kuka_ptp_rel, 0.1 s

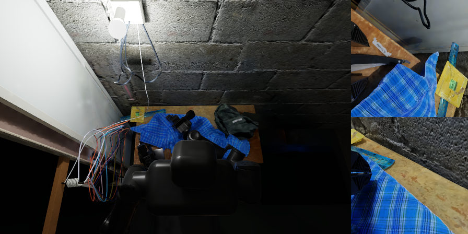R joints -25 -11 59 -88 -114 -16 -41, 473 114 39, 56 48 -68, -52 -43 -73, 0. L joints 45 21 -10 -134 42 21 55, 247 275 18, 60 33 -73, 48 -88 0, 46. Camera -36 55 1306, 37 0 -93, -1 -100 -1

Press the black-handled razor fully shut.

R: PTP_REL {A1 -0.04, A2 0.19, A3 0.08, A4 0.53, A5 -0.07, A6 0.05, A7 0.33}
L: PTP_REL {A1 0.14, A2 0.06, A3 -0.06, A4 -0.19, A5 -0.02, A6 -0.05, A7 0.14}
L: GRIP(29.7)
